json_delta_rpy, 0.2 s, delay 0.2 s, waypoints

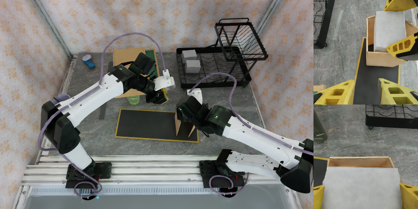R 226 -158 184, 68 2 -73, 7 -100 4, 79. L 266 -48 229, 5 -69 -72, -100 -8 1, 29. Camera -131 -2 854, 49 -1 -87, -2 -100 0

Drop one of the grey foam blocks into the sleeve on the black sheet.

{"right": {"position": {"x": 0.4, "y": 0.3, "z": 4.7}, "rotation": {"roll": 1.4, "pitch": -1.7, "yaw": 0.1}, "grip": 0.79}, "left": {"position": {"x": 0.2, "y": -0.3, "z": -0.6}, "rotation": {"roll": -0.6, "pitch": 0.0, "yaw": -0.1}, "grip": 0.31}}
